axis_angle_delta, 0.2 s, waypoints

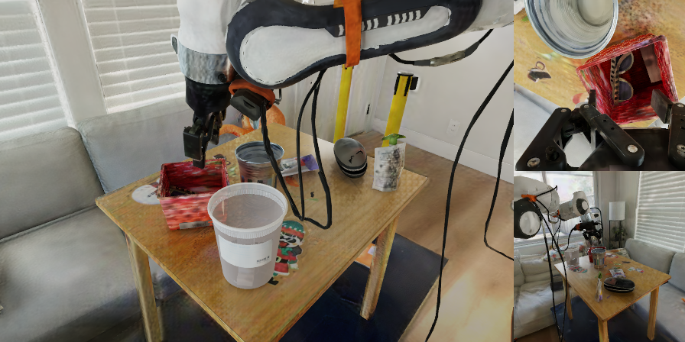R 719 193 142, 25 -13 -96, -32 92 -21, 68. Camera 328 590 435, 49 -70 -52, -82 -57 0

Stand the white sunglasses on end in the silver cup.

position: 1.4 0.5 -0.7; rotation: -1.00 0.03 -0.04 1.0
